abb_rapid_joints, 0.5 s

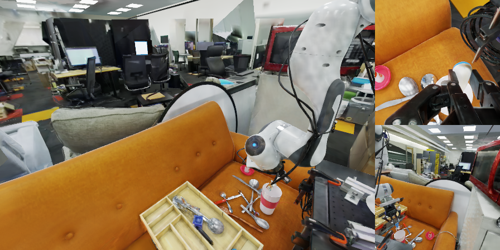R joints 2 33 4 -142 -55 133 4, 309 -70 350, -30 -61 -73, -83 55 -12, 23. Camera 335 585 903, 54 -68 -49, -79 -61 -3
MoveAbsJ [2.0,33.0,4.1,-142.1,-55.5,132.9,4.3], vmax, fine, tool0;
g_MoveTo 23.3;

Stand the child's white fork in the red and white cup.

MoveAbsJ [2.8,34.3,2.4,-141.4,-59.4,130.9,3.9], vmax, fine, tool0;
g_MoveTo 0.4;
